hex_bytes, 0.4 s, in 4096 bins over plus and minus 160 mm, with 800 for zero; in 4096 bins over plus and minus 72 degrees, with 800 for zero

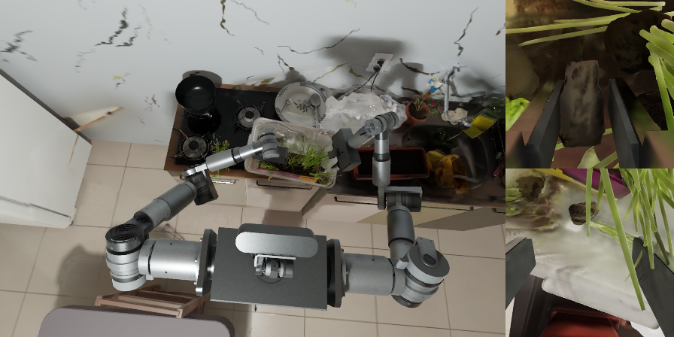R 348 1145 438, -19 98 -3, -16 0 99, 48. L 88 1203 451, 13 99 1, 96 -12 -25, 21. Camera 1308, 0 94 33, 100 0 0

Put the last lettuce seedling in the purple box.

80080080080080080067B8047FF8027FA8068008D2
